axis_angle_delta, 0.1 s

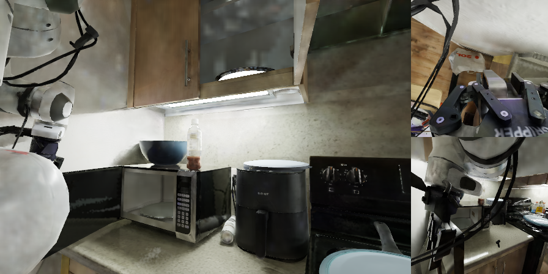R 324 502 238, -6 23 -97, 97 24 -1, 58. Camera -30 -286 359, 90 43 7, 43 -90 1

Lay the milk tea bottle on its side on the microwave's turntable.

position: 0.0 0.0 1.1; rotation: 0.81 -0.57 0.16 0.3; gripper: 5.8
